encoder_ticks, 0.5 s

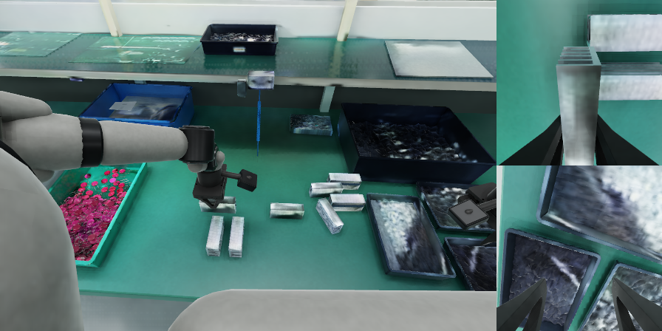R joints -11 118 -30 -125 -2 -8 -47, 338 -420 140, -1 0 -100, 97 25 -1, 55. L joints -63 45 -83 -103 3 45 -52, 444 156 91, -1 1 -100, -100 6 1, 24. Torso joints 608. Base. Camera 65 61 614, 70 1 -72, 1 -100 0
1927,3387,1702,621,2024,1952,1518,55,1332,2562,1101,874,2086,2554,1459,24,608,0,0,2048

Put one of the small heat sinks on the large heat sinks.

1927,3387,1702,621,2024,1952,1518,56,1346,2571,1069,786,2111,2632,1527,10,608,0,0,2048
